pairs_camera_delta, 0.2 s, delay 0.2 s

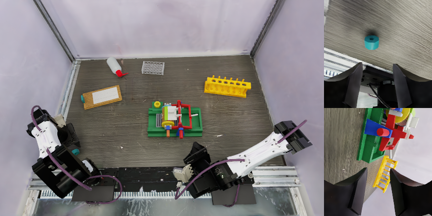R 145 175 847, -41 -38 83, -29 -81 -52, 40. L -416 182 910, -3 37 93, 87 -46 21, 54. Camera 950, -3 -50 -87

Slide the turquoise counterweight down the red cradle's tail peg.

R: position x=+0 y=+0 z=+0 rotation rx=+0.1 ry=+0.0 rz=+0.1 grip=+1 | L: position x=-6 y=-1 z=+1 rotation rx=+0.4 ry=-1.1 rz=+0.4 grip=+1
